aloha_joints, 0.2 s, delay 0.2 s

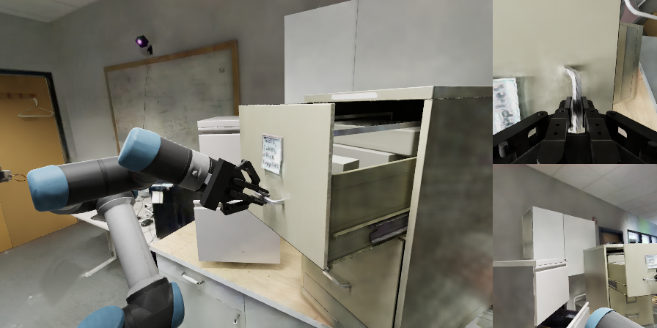R joints -286 -136 116 -95 -33 28, 267 -300 539, 74 -45 -49, -42 25 -87, 11. Camera -200 -565 749, 82 52 -24, 53 -85 -4
[-4.995, -2.367, 2.029, -1.661, -0.576, 0.493, 0.13]

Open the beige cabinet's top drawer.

[-5.019, -2.384, 2.020, -1.594, -0.572, 0.447, 0.41]
